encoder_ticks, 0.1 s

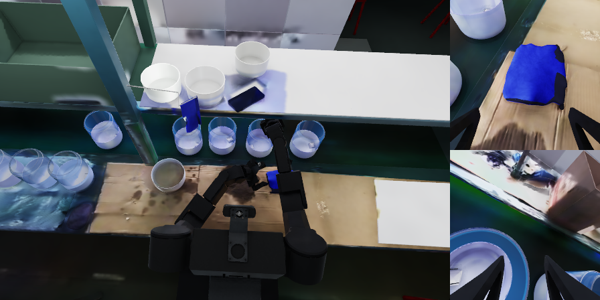R joints -48 7 16 -72 4 13 61, 681 -162 241, 83 -2 -56, 26 -86 43, 44. L joints 27 2 -34 80 22 -36 -50, 438 -137 100, 29 -78 -56, -94 -33 -3, 99. Camera -146 40 1254, 53 2 -85, 5 -100 2
1507,2124,2227,1232,2096,2197,2745,44,2352,2068,1662,2964,2294,1642,1485,99

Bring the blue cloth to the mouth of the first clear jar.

1505,2123,2228,1232,2097,2197,2746,44,2385,2085,1627,2907,2298,1635,1504,99
